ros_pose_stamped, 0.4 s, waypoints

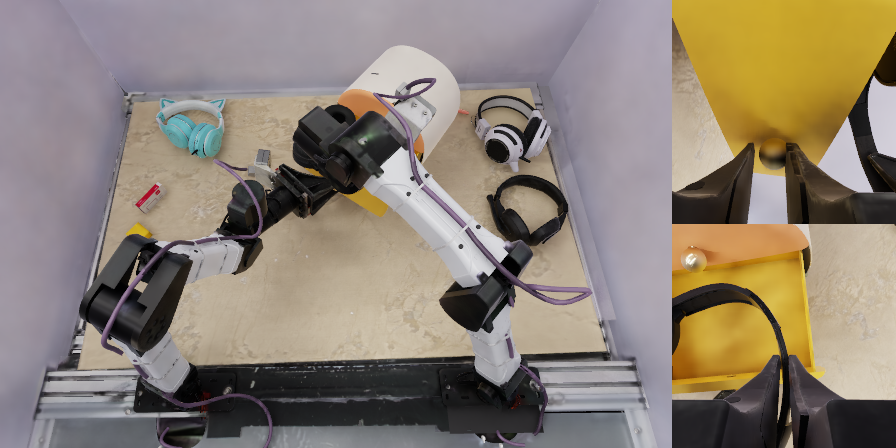R 368 -96 262, 63 -48 -61, -67 -73 -11, 7. L 389 3 151, 67 -72 -14, 11 -9 99, 22. Camera -26 -8 898, 40 1 -92, -2 -100 -1
right_pose: {position: {x: 0.3680, y: -0.0964, z: 0.2621}, orientation: {x: 0.827, y: -0.349, z: 0.426, w: 0.113}}
right_gripper: {position: 0.0066}
left_pose: {position: {x: 0.3890, y: 0.0035, z: 0.1512}, orientation: {x: 0.701, y: 0.284, z: 0.234, w: 0.611}}
left_gripper: {position: 0.0218}

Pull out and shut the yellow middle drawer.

right_pose: {position: {x: 0.3798, y: -0.1095, z: 0.2281}, orientation: {x: 0.870, y: -0.365, z: 0.319, w: 0.092}}
right_gripper: {position: 0.0000}
left_pose: {position: {x: 0.3897, y: 0.0033, z: 0.1558}, orientation: {x: 0.695, y: 0.277, z: 0.237, w: 0.620}}
left_gripper: {position: 0.0000}
